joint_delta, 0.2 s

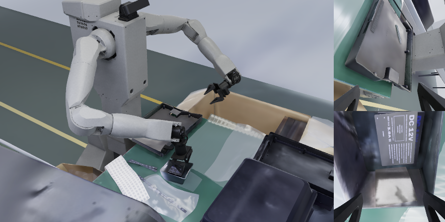R joints -63 -53 90 98 51 41 53, 568 -215 84, 16 5 -99, -12 99 3, 72. L joints 40 72 -70 -85 52 33 87, 412 332 137, -40 -83 -40, -56 -13 82, 70. Camera 1219 -1352 1309, -45 69 -56, 83 55 0

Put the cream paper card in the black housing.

R503510508488525505489501 L500500500500500500500501
